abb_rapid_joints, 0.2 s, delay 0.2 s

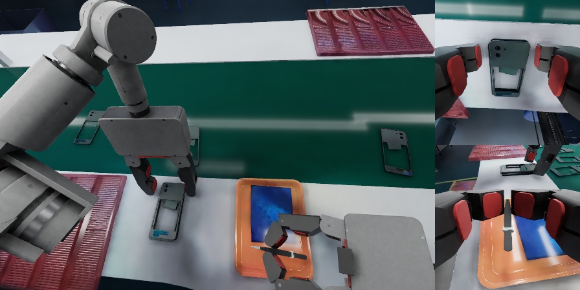R joints -16 61 -24 -105 45 1 21, 277 61 71, 10 89 -45, 99 -11 -1, 2. L joints -149 -87 135 -60 -50 117 -44, 422 328 25, -27 0 -96, -1 -100 0, 106. Camera 250 113 615, 48 13 -87, 9 -99 -10
T_ROB_R: MoveAbsJ [-16.3,60.6,-24.2,-105.1,45.3,0.9,20.8], vmax, fine, tool0;
T_ROB_R: g_MoveTo 1.6;
T_ROB_L: MoveAbsJ [-148.6,-87.5,135.4,-60.5,-50.2,116.7,-43.8], vmax, fine, tool0;
T_ROB_L: g_MoveTo 106.0;

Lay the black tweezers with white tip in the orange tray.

T_ROB_R: MoveAbsJ [-18.1,60.9,-24.5,-103.3,44.1,-0.6,20.1], vmax, fine, tool0;
T_ROB_R: g_MoveTo 0.0;
T_ROB_L: MoveAbsJ [-149.5,-87.6,134.9,-60.6,-50.5,118.0,-44.1], vmax, fine, tool0;
